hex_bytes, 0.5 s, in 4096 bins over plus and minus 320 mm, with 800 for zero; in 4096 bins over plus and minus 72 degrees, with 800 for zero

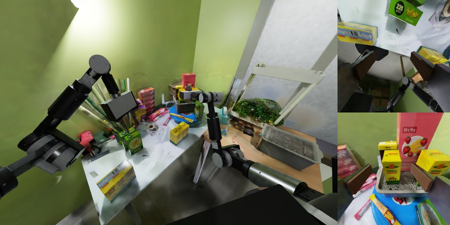R 132 360 798, -18 31 93, 98 1 19, 70. L -187 373 412, 26 96 -13, 45 0 89, 61. Base. Head -14 34. Camera 643, 0 57 82, 100 0 0

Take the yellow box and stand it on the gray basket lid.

done
